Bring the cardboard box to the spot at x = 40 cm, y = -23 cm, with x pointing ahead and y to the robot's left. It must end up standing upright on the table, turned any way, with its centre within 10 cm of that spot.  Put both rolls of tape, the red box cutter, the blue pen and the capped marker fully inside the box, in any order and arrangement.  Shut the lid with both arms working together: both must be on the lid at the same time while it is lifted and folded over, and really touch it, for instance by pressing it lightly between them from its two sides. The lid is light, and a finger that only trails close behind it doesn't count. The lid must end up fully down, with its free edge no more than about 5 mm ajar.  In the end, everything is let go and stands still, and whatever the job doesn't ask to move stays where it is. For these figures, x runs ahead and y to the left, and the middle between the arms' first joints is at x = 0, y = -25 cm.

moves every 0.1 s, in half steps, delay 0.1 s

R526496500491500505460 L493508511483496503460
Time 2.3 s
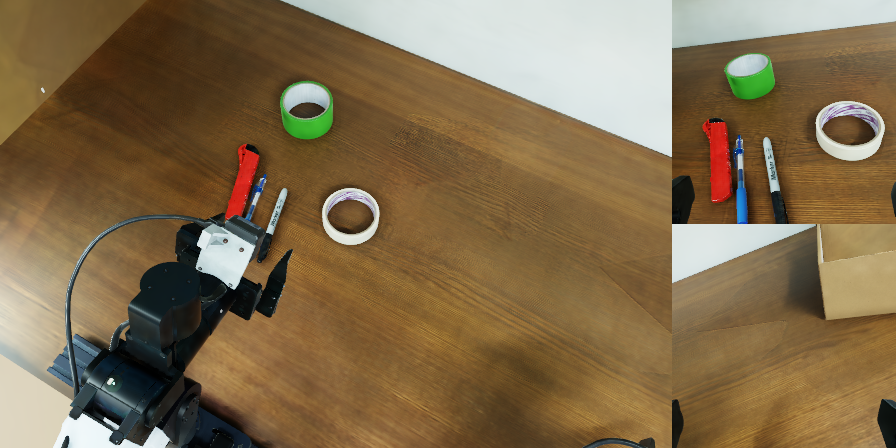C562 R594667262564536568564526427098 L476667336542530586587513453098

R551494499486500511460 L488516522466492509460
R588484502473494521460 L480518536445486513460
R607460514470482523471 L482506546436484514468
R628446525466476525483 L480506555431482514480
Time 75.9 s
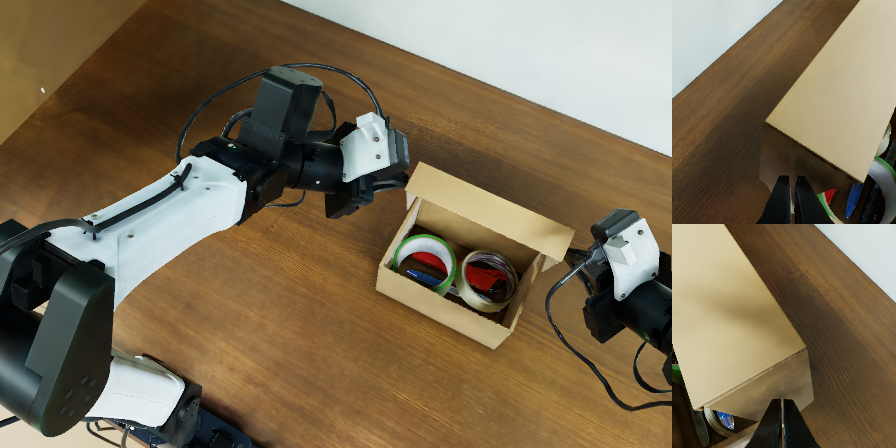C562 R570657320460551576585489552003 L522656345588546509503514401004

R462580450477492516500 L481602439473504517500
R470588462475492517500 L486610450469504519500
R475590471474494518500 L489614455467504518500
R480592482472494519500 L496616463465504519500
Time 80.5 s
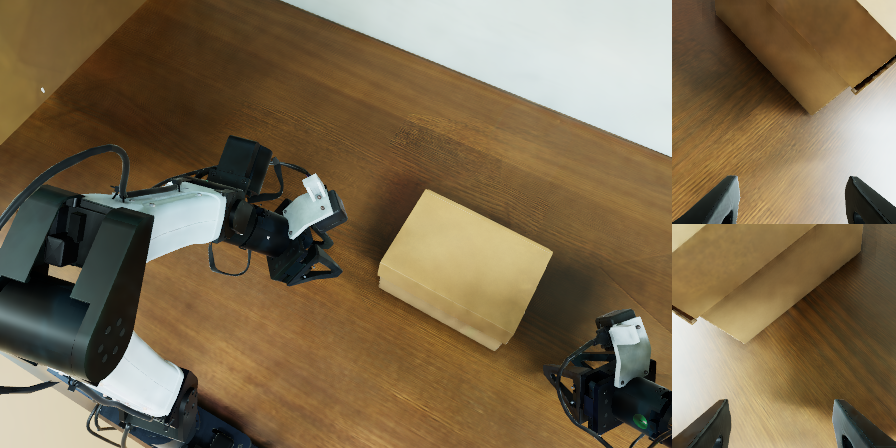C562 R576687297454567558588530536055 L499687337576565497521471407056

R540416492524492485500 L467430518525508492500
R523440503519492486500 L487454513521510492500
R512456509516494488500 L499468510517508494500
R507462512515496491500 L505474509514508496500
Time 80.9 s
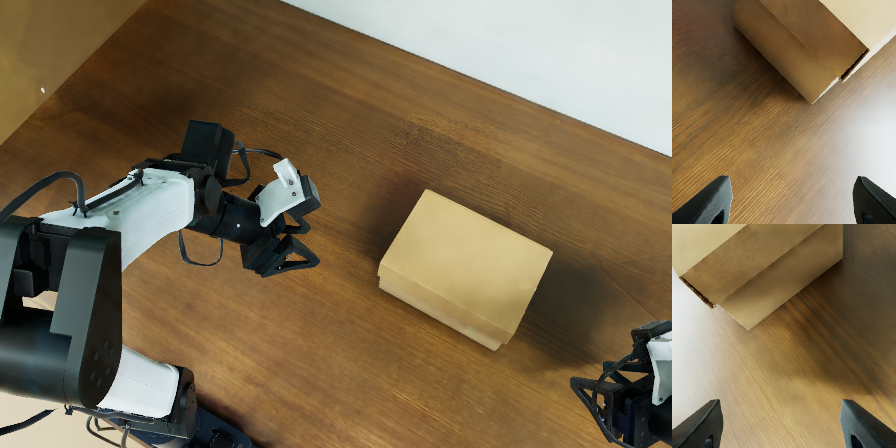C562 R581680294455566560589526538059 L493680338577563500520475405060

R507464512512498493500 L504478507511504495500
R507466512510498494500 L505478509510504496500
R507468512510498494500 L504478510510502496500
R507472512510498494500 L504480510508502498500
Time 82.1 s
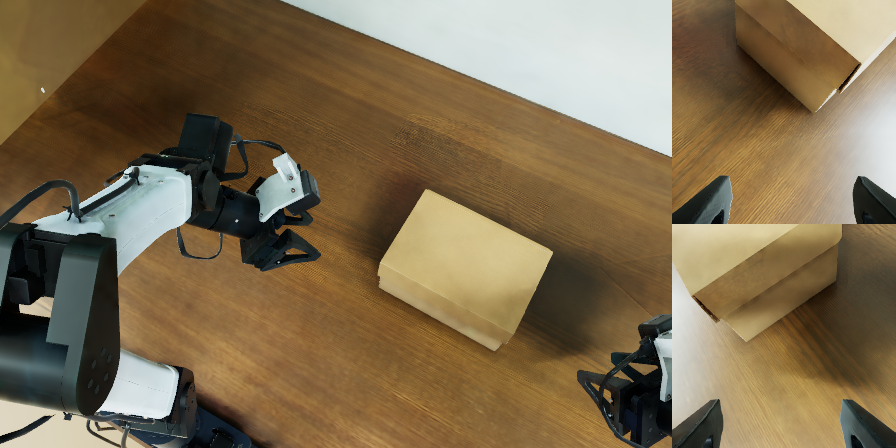C562 R582676295456564563589521541059 L494677340578562501517480403060

hold
hold
hold
hold
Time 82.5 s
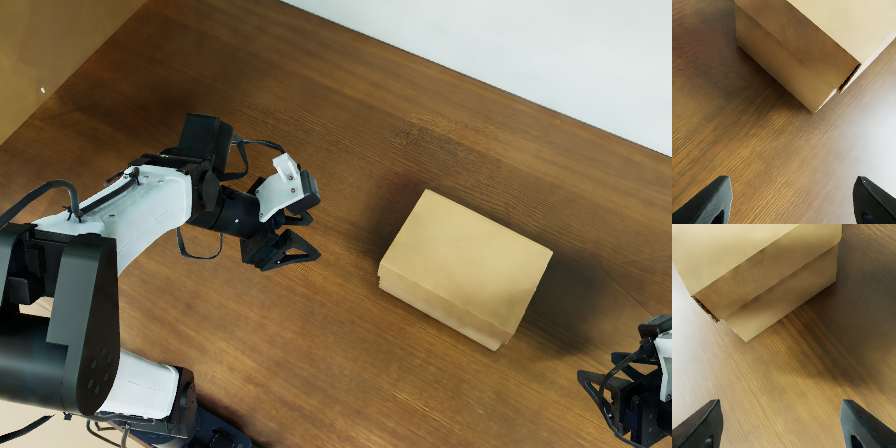C562 R582676295456564563589521541059 L494677340578562501517480403060

hold
hold
hold
hold
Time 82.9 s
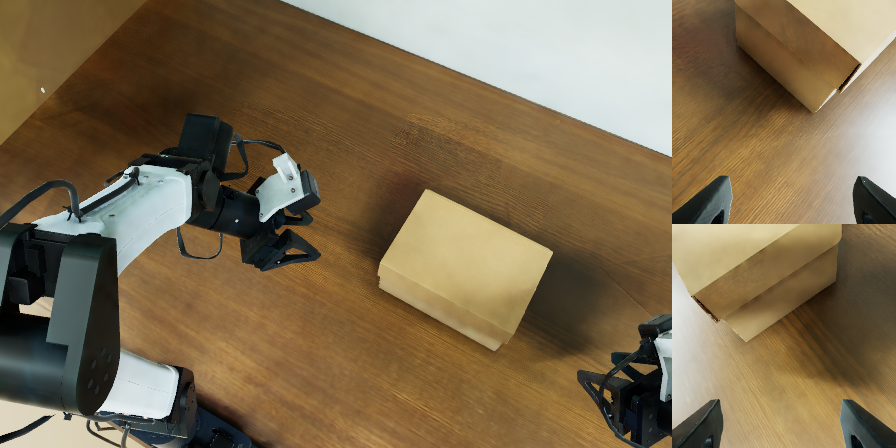C562 R582676295456564563589521541059 L494677340578562501517480403060

hold
hold
hold
hold
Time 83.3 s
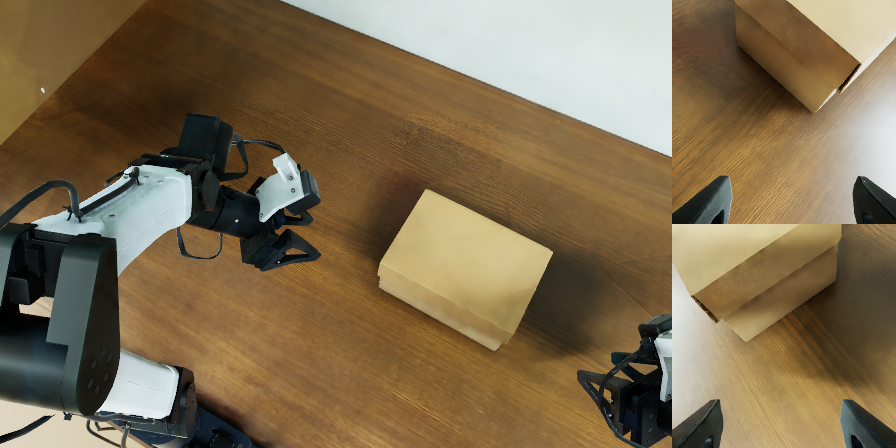C562 R582676295456564563589521541059 L494677340578562501517480403060

done
